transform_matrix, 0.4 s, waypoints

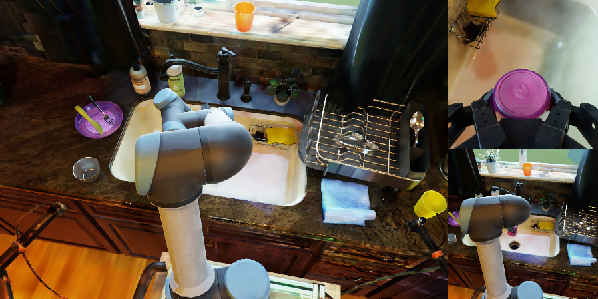R 495 183 34, 1 -55 -84, -95 -27 16, 63. Camera -204 27 1118, 54 9 -84, 17 -99 0
matrix: 0.310 -0.951 0.012 0.495 -0.793 -0.265 -0.549 0.183 0.525 0.161 -0.836 0.034; gripper: 0.063

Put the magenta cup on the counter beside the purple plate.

matrix: 0.537 -0.834 -0.124 0.464 -0.832 -0.500 -0.241 0.341 0.139 0.233 -0.963 0.077; gripper: 0.023
